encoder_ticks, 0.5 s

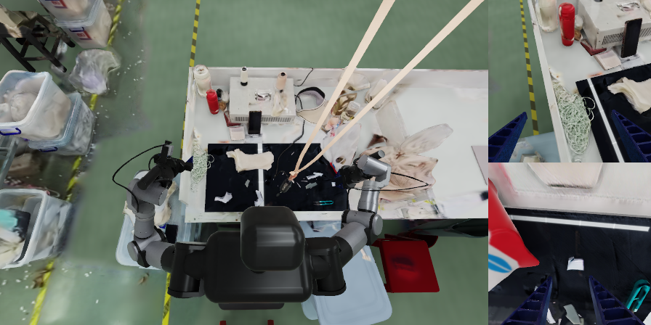R joints -35 -54 -4 -55 -58 94 -24, 366 -487 40, 4 11 -99, -100 -9 -5, 46. L joints -14 47 29 -131 59 87 83, 439 323 280, 78 -21 -59, -25 -97 1, 103. Camera 65 49 1215, 34 -2 -94, -1 -100 1
1652,1429,2003,1427,1392,3121,1775,46,1894,2579,2377,562,2715,3042,2993,103

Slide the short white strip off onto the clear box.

1621,1413,2067,1482,1361,3104,1816,45,1894,2579,2377,562,2715,3042,2993,103
